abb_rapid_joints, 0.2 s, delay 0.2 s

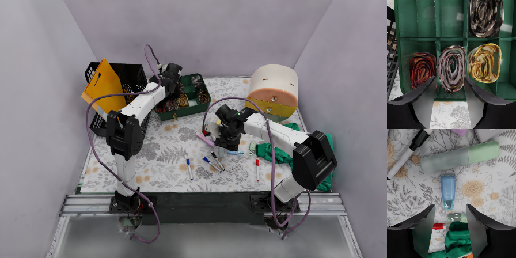R joints 37 93 68 -54 -5 -40, 246 -133 78, 10 16 -98, 97 -22 7, 44. L joints -23 119 107 -43 -24 -30, 493 157 139, 65 18 -74, 26 -97 0, 40. Camera -129 24 849, 52 2 -86, 0 -100 -2
T_ROB_R: MoveAbsJ [37.2,93.2,67.7,-54.2,-4.5,-39.8], vmax, fine, tool0;
T_ROB_R: g_MoveTo 44.1;
T_ROB_L: MoveAbsJ [-23.0,119.1,106.9,-42.8,-24.4,-29.7], vmax, fine, tool0;
T_ROB_L: g_MoveTo 40.3;

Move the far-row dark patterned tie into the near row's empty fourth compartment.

T_ROB_R: g_MoveTo 43.6;
T_ROB_L: MoveAbsJ [-23.7,121.3,109.5,-41.2,-25.6,-29.1], vmax, fine, tool0;
T_ROB_L: g_MoveTo 62.2;
